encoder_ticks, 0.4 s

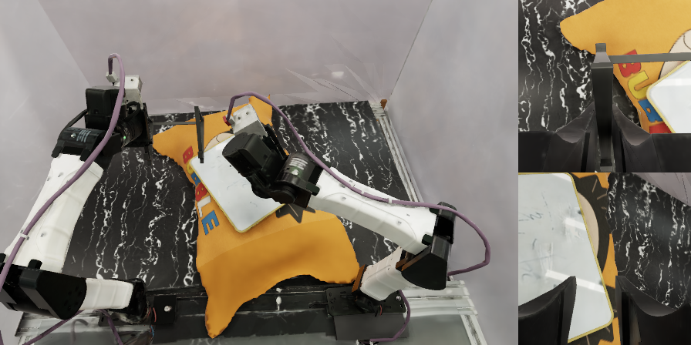R joints 60 84 87 -42 50 7, 286 -57 318, 92 5 -40, 22 -89 40, 36. L joints -12 77 86 -43 -9 -6, 371 249 314, 83 -2 -56, -3 -100 -1, 9. Camera -166 -36 882, 57 0 -82, -4 -100 -3
2733,3002,3035,1569,2620,2125,36,1912,2929,3027,1554,1945,1982,9

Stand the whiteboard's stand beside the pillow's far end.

2789,2960,2921,1662,2686,2001,36,2080,2916,3030,1466,2111,2117,0
